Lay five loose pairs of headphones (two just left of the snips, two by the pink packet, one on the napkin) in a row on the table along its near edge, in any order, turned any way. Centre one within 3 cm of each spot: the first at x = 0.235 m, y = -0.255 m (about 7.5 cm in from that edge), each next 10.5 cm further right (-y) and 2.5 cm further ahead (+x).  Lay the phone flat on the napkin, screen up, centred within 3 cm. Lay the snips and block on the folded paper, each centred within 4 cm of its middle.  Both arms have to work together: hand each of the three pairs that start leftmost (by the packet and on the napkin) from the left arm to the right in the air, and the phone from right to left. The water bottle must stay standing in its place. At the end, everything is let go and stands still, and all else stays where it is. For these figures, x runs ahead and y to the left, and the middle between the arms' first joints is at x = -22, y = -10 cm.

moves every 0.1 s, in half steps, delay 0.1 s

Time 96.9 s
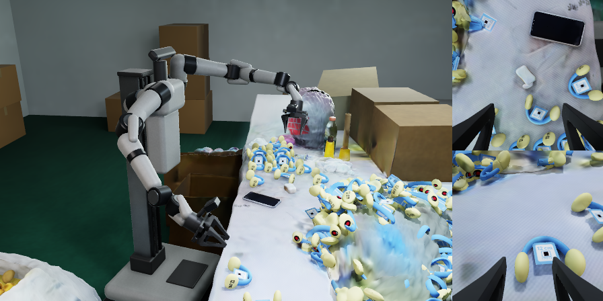C520 R500677526586547480479496402043e415603593 L573636677487593466406500535063e508581748

L516600479503466503500e513546472
L510644475508456504500e515566460
L501672491515448505500e513576455
L486676509523448504500e507578457
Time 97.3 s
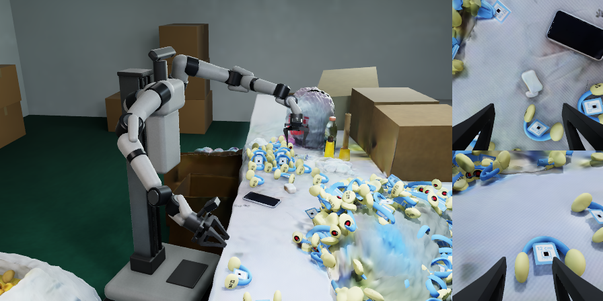C520 R500677526586547480479496402043e415603593 L576654673496594466401500512063e509589744

L475658518526456501500e502572459
L468622518523470500500e498556465
L477576517518482502500e498534477
L493536515509490501500e500516487
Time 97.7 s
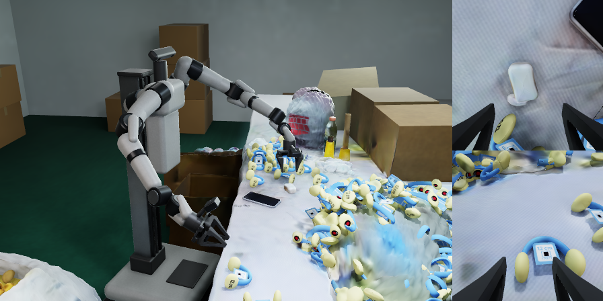C520 R500677526586547480479496402043e415603593 L570682675501598480401499485063e510601737

L506508511504496499500
L508502510
L506502511
L505502509
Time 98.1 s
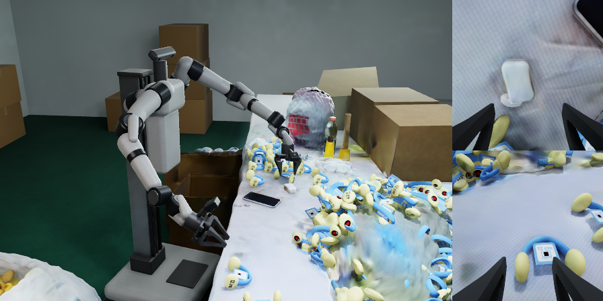C520 R500677526586547480479496402043e415603593 L570685675502598482401499483063e510603736

L505502509
L505502507
hold
hold
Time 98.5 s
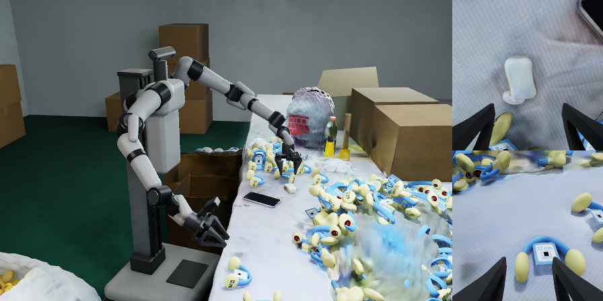C520 R500677526586547480479496402043e415603593 L570685677502598482402499482063e510603736

hold
hold
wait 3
L504510499500490500500
L508522497500478500500
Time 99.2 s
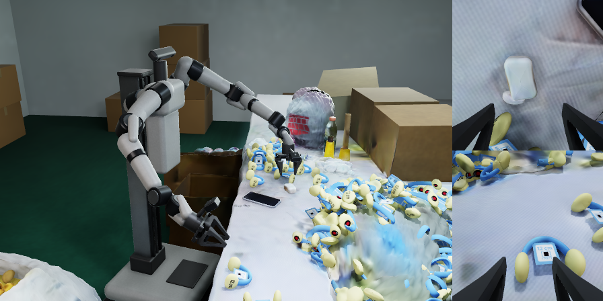C520 R500677526586547480479496402043e415603593 L571685677503599483402499482063e510603735

L508532493500476500500
L499546492499480503500
L496534495499488503500
L499524498
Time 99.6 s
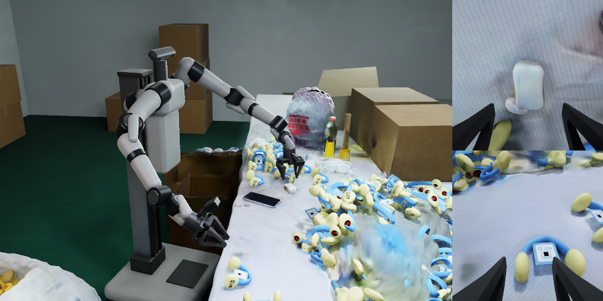C520 R500677526586547480479496402043e415603593 L572691676505598484405500468063e510607731

L503522501
L504522499
L500524496
L499520496
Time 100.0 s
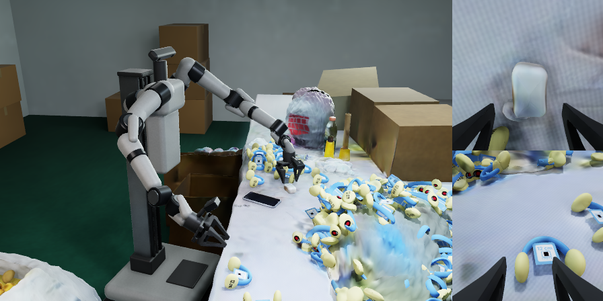C520 R500677526586547480479496402043e415603593 L573695676505599484406500467063e509609729

L500514496
L503512497
L501512497
L501514497
